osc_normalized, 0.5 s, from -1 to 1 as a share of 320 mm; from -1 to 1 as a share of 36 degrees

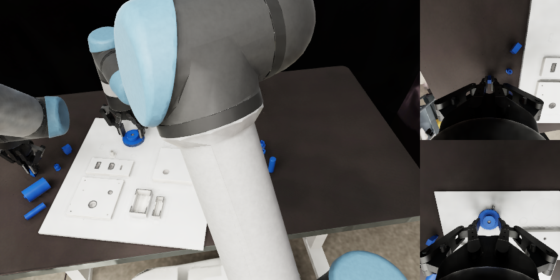R 553 122 39, 0 0 -100, -27 -96 0, 46. L 476 383 33, 0 0 -100, -25 -97 0, 9. Camera -127 -14 708, 67 -8 -74, -15 -99 -2

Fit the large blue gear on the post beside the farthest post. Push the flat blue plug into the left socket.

[-0.045, -0.181, 0.079, -0.006, 0.004, 0.014, 0.11, -0.005, -0.092, 0.172, 0.000, 0.000, 0.000, 1.00]
